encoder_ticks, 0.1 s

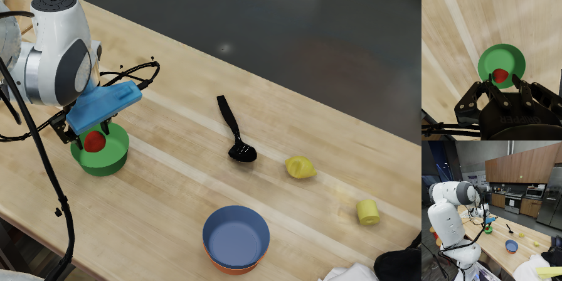R joints 13 -4 2 -147 1 145 -46, 428 118 51, 0 0 -100, -87 48 0, 59. Camera -100 -360 897, 57 23 -79, 38 -93 0
2197,2006,2074,370,2056,3694,1520,59

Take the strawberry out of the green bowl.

2195,2033,2073,373,2051,3715,1522,59
